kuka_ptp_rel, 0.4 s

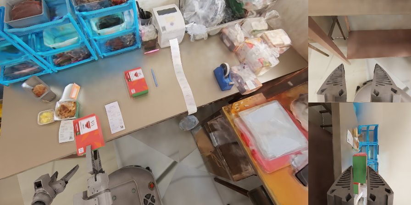R joints -67 -28 -55 -113 -74 -55 -10, 483 -72 93, 99 6 -13, 13 0 99, 54. L joints 67 -1 1 -103 1 55 -1, 454 213 -175, 52 -2 -85, -2 -100 2, 119. Base. Camera 384 -345 725, 35 -11 -93, -31 -95 0

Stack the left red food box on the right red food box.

R: PTP_REL {A1 0.10, A2 -0.10, A3 -0.01, A4 -0.16, A5 -0.09, A6 -0.07, A7 0.26}
R: GRIP(48.3)
